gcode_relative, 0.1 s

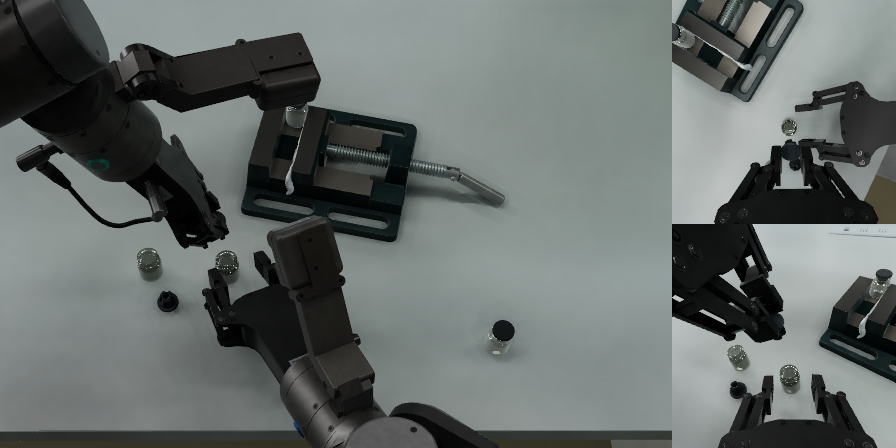R 517 58 39, 81 44 -38, 44 -89 -9, 36. L 531 79 110, 16 -32 -93, -94 -34 -4, 18. Camera 155 8 735, 51 -4 -86, -1 -100 4

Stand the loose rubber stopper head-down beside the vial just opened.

T1 G91 G1 X-2.3 Y-7.4 Z7.4 A3.3 B1.8 C0.6 S37.1
T2 G91 G1 X-2.4 Y0.0 Z1.7 A-3.3 B-1.3 C-1.0 S12.8
